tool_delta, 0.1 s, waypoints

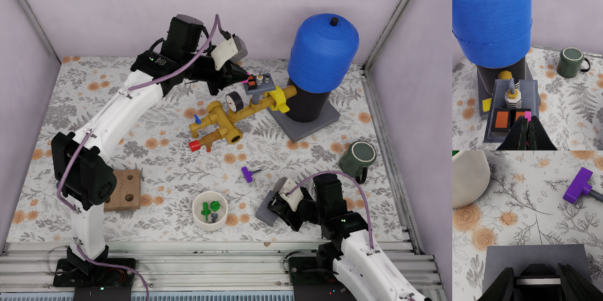R 171 889 335, -65 64 41, 54 1 84, 29. L 67 624 563, 88 42 23, 25 0 -97, 3. Camera 956, 3 87 49, 100 -4 0

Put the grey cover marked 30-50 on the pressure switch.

R528505477500499501471 L456536486509478496497
